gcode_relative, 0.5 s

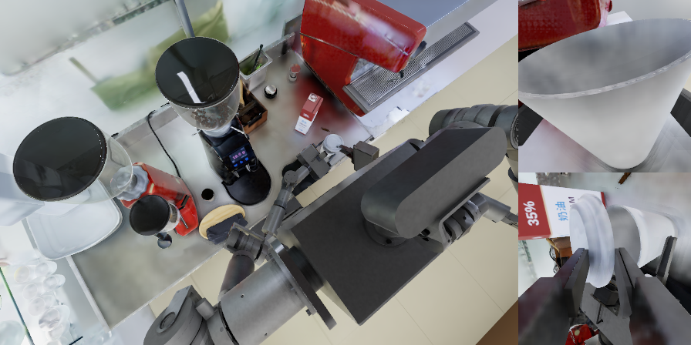R 179 -339 134, 84 9 -53, -53 -6 -85, 18. L 227 -327 52, 14 -97 -21, -97 -9 -21, 79. Camera 113 182 1038, 20 -16 -97, -58 -82 1

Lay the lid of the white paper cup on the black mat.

T1 G91 G1 X-0.9 Y12.0 Z-2.2 A0.0 B0.1 C1.4 S15.9
T2 G91 G1 X-10.5 Y93.9 Z23.4 A-0.2 B0.4 C0.8 S80.0
